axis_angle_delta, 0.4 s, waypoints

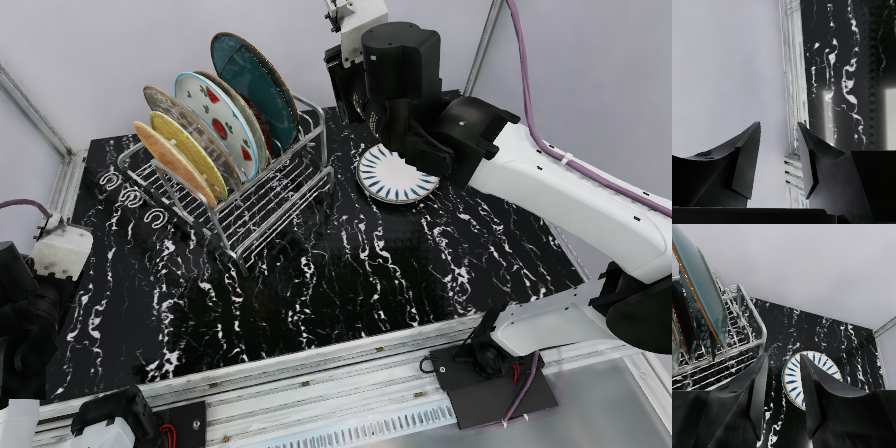R 356 -118 379, 98 12 -15, 15 -96 22, 28. L 186 412 200, 72 43 -54, -7 -74 -67, 36. Camera -120 2 716, 56 -11 -82, -20 -98 0

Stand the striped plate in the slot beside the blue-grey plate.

right position: -0.9 -12.8 -10.9; rotation: 0.74 0.51 -0.44 26.7; gripper: 2.8
left position: 0.0 0.0 0.0; gripper: 3.6
